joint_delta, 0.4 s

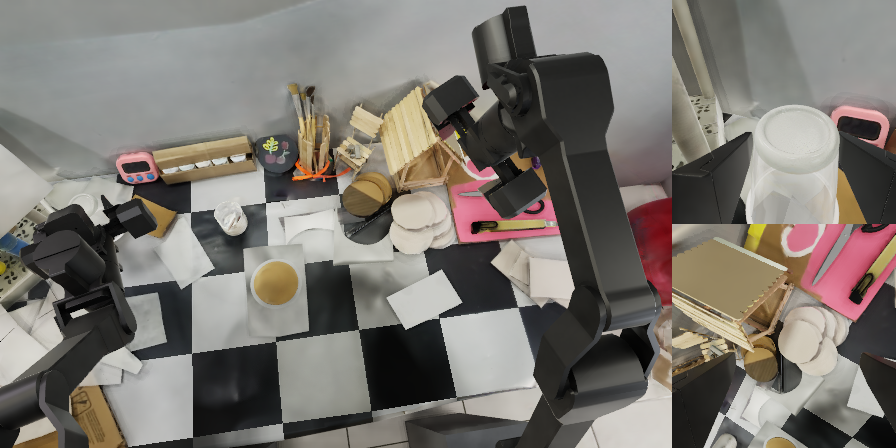R joints 2 117 128 -85 1 65, 434 -220 213, 27 -2 -96, -86 -45 -23, 84. L joints 14 109 48 44 -6 -2, 487 372 100, 90 34 -29, 35 -94 0, 54. Camera 149 4 750, 37 -5 -93, -13 -99 0

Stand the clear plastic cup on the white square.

R500500500500500500502 L481484487502506579499
